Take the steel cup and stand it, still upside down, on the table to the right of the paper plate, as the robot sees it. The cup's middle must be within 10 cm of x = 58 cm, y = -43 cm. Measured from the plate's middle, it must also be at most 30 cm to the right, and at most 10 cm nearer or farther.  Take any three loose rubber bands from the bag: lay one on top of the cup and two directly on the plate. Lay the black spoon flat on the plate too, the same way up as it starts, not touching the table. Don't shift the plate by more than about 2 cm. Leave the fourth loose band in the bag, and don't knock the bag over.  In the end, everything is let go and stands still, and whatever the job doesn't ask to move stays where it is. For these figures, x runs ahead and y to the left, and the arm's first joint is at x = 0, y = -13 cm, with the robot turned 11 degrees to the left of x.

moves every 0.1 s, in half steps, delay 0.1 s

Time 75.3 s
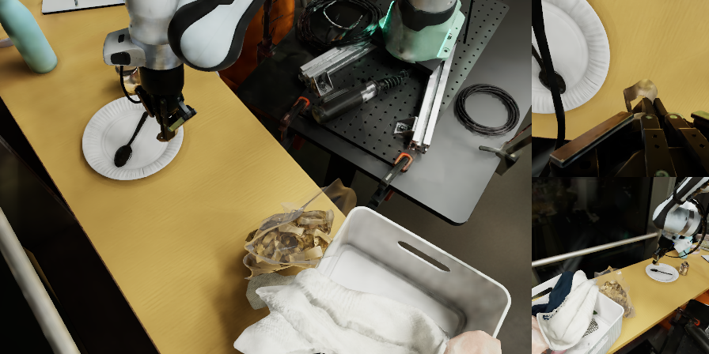C562 R449692376493596475580490441005e549565419

R430538527492476495495
R430538525492476495495
R430540525492476495495
R428540525492474495495
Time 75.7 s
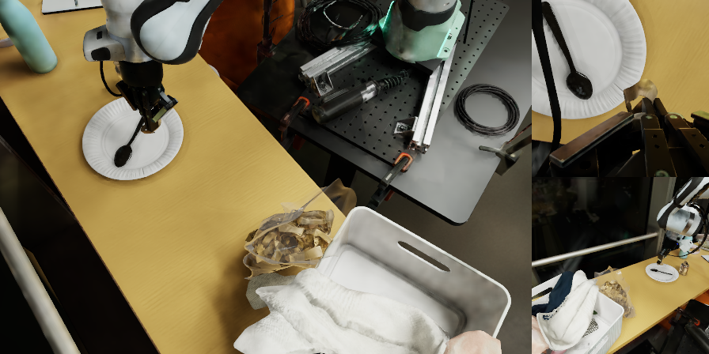C562 R439698385496597475585490449005e540571418

R430540523490474497495
R428542525490472497495
R428544525490470497495
R428544523490468497495
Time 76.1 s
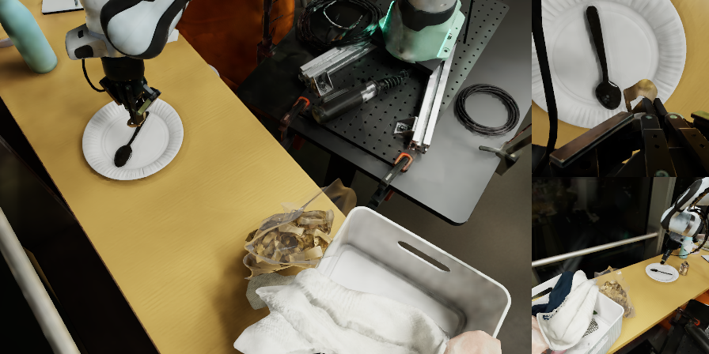C562 R431704392499597475590490457005e532578419

R428548521490474497495
R433550518490480497495
R441548512492486497495
R451540507492488497495
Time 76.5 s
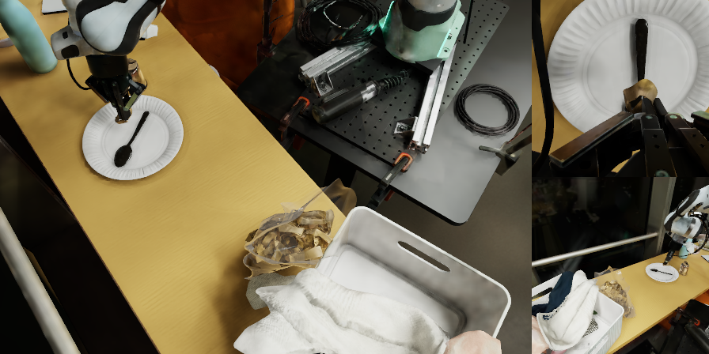C562 R420712400502597475593489466005e523588422

R466524494492490497495
R477520486492492497495
R485518481490492499495
R489518481490492499495
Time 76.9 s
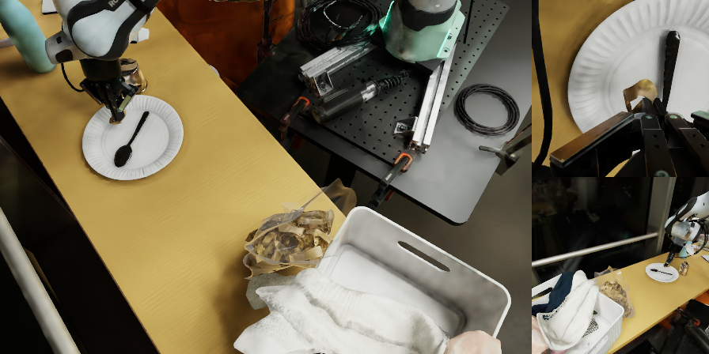C562 R417717402503597475594489467005e518594423

R491516483490494499495
R491512483490494499495
R491510481490496499495
R491510479490496499495
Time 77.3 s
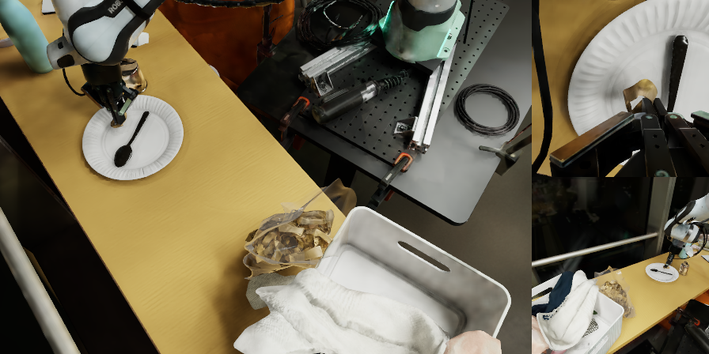C562 R416721403504597475594488468005e517597423

R491510479490496499495
R493508480490496499495
R493506480490496501495
R493500480490496501495
